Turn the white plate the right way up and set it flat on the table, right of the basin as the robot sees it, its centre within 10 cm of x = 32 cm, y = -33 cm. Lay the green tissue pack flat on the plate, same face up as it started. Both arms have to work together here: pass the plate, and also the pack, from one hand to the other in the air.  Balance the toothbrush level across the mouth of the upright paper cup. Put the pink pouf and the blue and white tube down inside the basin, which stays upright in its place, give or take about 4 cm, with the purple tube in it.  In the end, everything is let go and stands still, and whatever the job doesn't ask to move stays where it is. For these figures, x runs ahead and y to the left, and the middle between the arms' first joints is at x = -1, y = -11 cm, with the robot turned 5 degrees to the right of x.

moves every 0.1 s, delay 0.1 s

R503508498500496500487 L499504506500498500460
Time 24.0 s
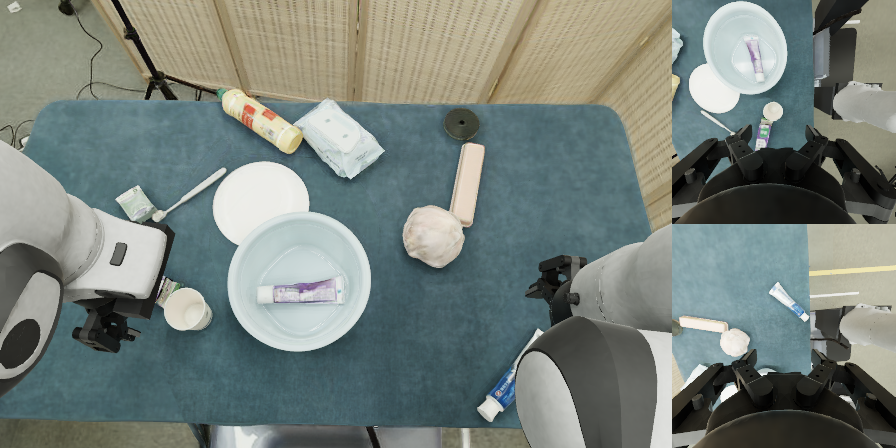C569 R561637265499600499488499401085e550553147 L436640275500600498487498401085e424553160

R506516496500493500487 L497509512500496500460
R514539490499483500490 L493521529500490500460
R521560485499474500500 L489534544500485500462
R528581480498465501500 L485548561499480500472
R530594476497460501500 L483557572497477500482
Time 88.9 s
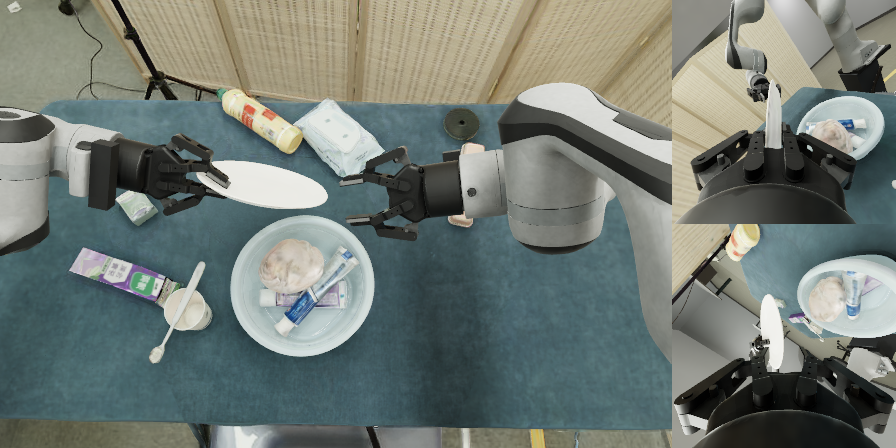C569 R501646314407536503518554418047e565553216 L458647320597519485476567429008e411559238

R473512506
R473512506
R479510506
R485508506
R492506506502502499500
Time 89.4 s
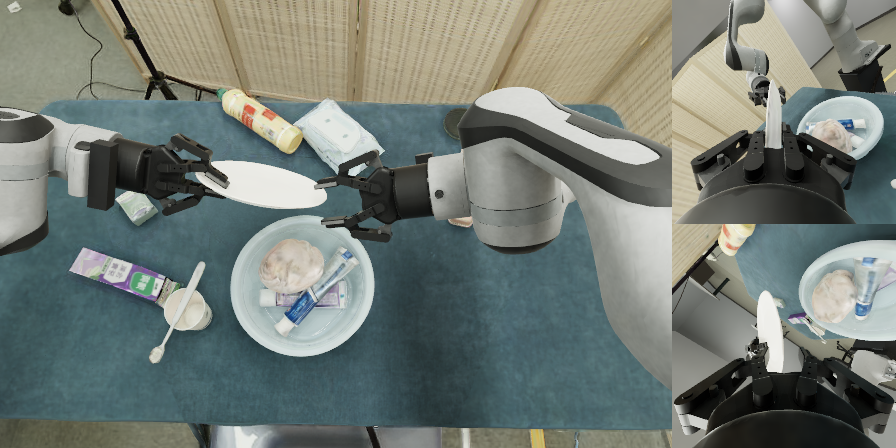C569 R492649314407537503519554418047e564554218 L458647320597519485476567429008e411559238

R497504506502502499500
R499503505502503499500
R499503505502503499500
R499503504502502499500
R499503503502502499500
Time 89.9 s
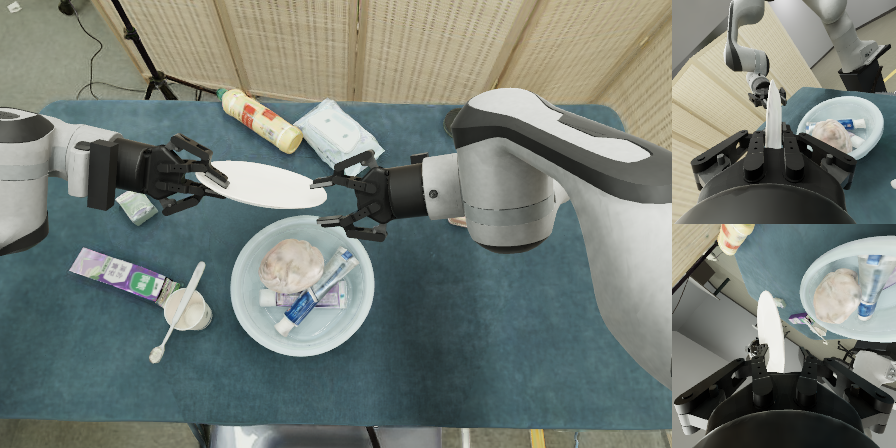C569 R491649315407537503518554418047e564554219 L458647320597519485476567429008e411559238

R499502502
hold
hold
R502501499
R502501498
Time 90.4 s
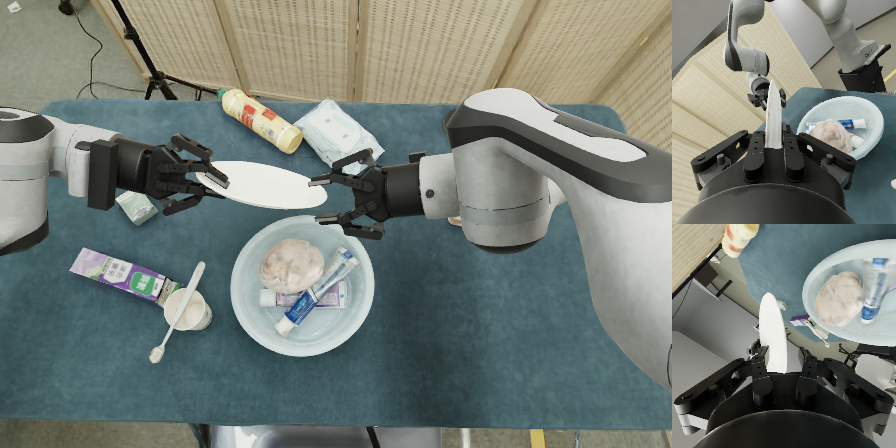C569 R490650316407537505518555418047e564554219 L458647320597519485476567429008e411559238

R502501498
R501501498
hold
hold
hold
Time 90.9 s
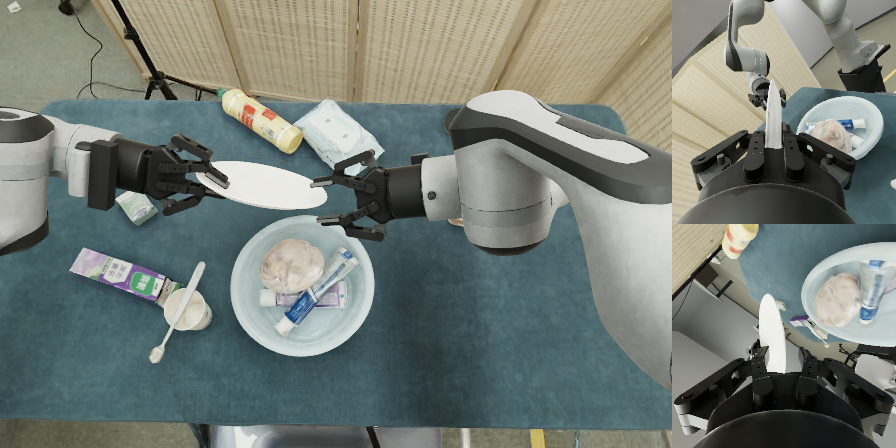C569 R491650316407537505517555418047e565554219 L458647320597519485476567429008e411559238

R500499500500500500460
R500499500500500500460
R500499500500500500460
R500499500500500500466
R500499500500500500475
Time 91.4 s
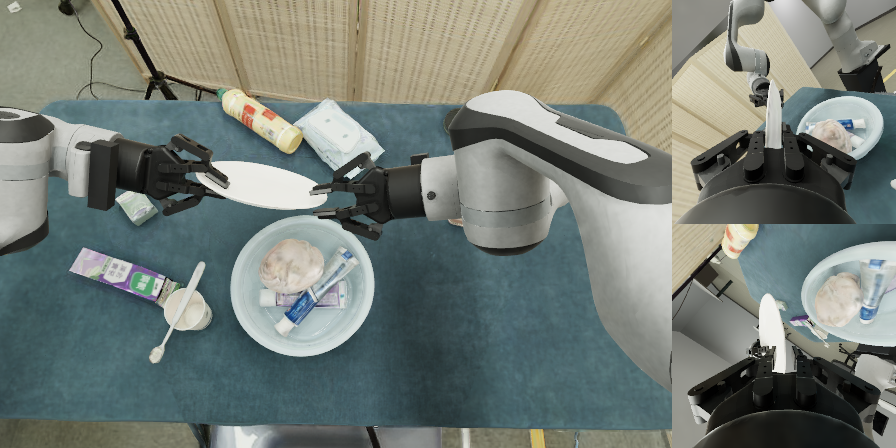C569 R491650316407537505517555418021e564554219 L458647320597519485476567429008e411559238

R500499500500500500484
R500499500500500500493
R500499500499500500495
R500499500499500500495
R500499500499500500495
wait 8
L500500501500500500540
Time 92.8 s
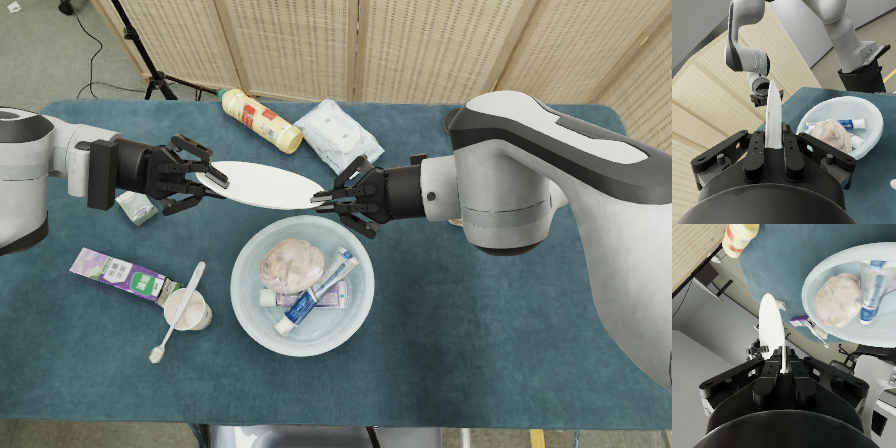C569 R491650316407537505518556419006e564554219 L458647320597519485476566429008e411559238

L500500501500500500540
L500500501500500500540
L499501501500500500540
R505500499 L491500503500500500540
R509501499 L484499504499500500540
